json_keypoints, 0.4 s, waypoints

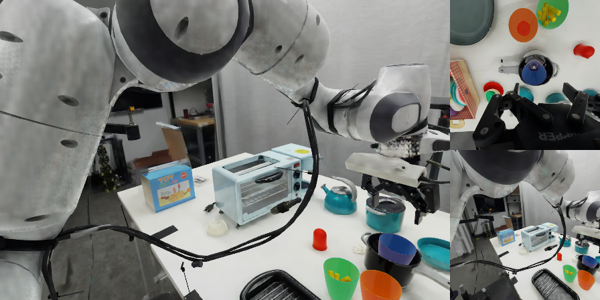R 712 -84 189, 13 -1 -99, 8 100 0, 89. Camera 119 -279 535, 52 81 -29, 82 -56 -9
{"arm": {"points": [696.7, -82.4, 308.3, 708.2, -138.0, 189.5, 716.4, -29.7, 189.2]}}

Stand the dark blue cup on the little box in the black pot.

{"arm": {"points": [699.8, -82.6, 308.4, 710.5, -138.0, 189.4, 718.5, -29.7, 189.3]}}
